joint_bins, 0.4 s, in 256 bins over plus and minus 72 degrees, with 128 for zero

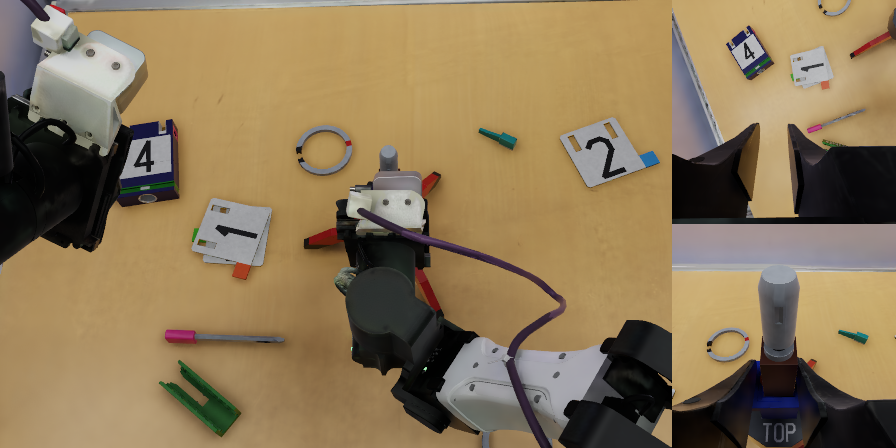R joints 57 118 61 58 57 -1, 382 38 140, 100 2 0, 2 -100 0, 34. L joints -11 69 90 -62 -1 18, 296 266 322, 75 -12 -65, -36 -90 -25, 25. Camera 2 -2 854, 43 12 -90, 6 -99 -10

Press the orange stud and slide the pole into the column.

128 128 128 128 128 128 103 128 128 128 128 128 128 79
